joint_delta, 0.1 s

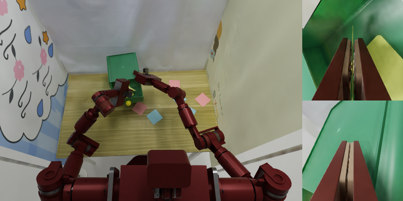R joints 151 -115 -88 -28 39 35 -10, 640 129 232, 60 72 -34, 35 -62 -70, 0. L joints 39 88 -51 -94 -33 90 64, 527 160 224, 48 -43 -77, -73 29 -62, 1. Camera -1 53 1313, 40 -1 -92, 0 -100 1

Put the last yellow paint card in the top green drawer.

L501500500499502499500529
